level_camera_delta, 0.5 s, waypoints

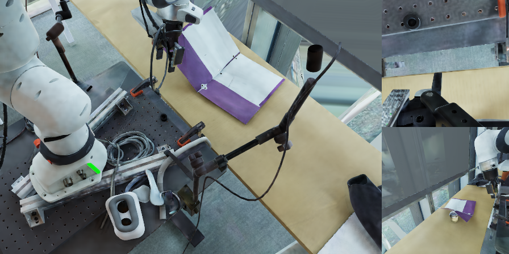R -86 743 685, -18 95 -24, -55 10 83, 71. Camera 990, 0 86 51, 100 0 0

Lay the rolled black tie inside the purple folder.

R510541389507490510499
